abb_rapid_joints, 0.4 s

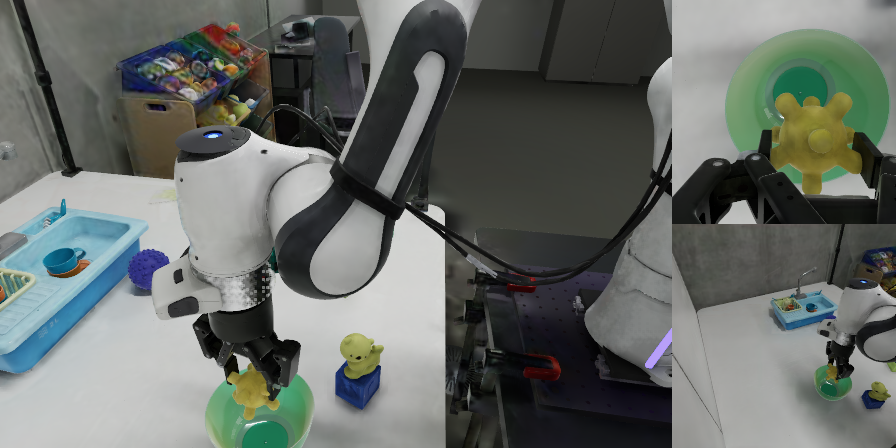R joints 10 31 8 -123 -10 152 -49, 531 178 139, -1 -1 -100, -97 24 1, 61. Camera 354 549 646, 15 -83 -54, -98 -17 0
MoveAbsJ [9.7,30.5,7.8,-123.3,-10.3,152.1,-49.4], vmax, fine, tool0;
g_MoveTo 61.5;

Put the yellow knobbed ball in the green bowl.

MoveAbsJ [10.0,30.4,7.6,-124.3,-10.0,153.6,-47.8], vmax, fine, tool0;
g_MoveTo 21.1;
